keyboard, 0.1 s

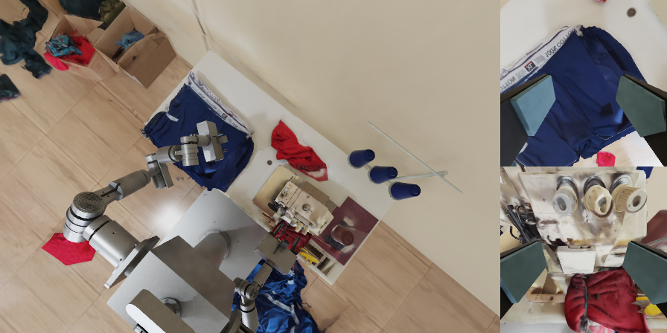R 166 1162 -158, 56 45 70, 78 1 -63, 82. L -123 1143 230, 29 95 15, 25 8 -96, 66. Camera 1308, 0 99 11, 100 0 0

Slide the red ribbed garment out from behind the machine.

R> a3 f1 w4 L> d4 e1
